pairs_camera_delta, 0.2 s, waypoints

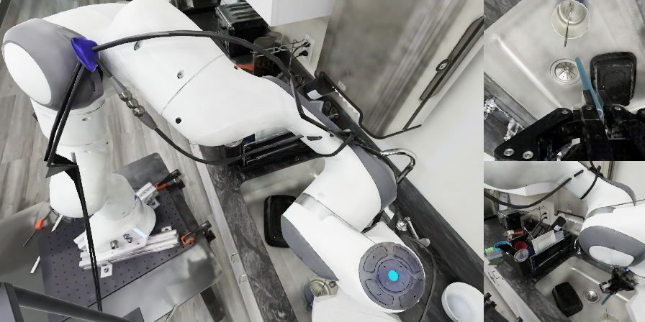R 218 236 597, 17 33 93, -97 -13 22, 10. Camera 841, 0 -60 -80

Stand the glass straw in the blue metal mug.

position x=+9 y=+48 z=-12 rotation rx=+4.8 ry=-1.9 rz=-1.0 grip=-9
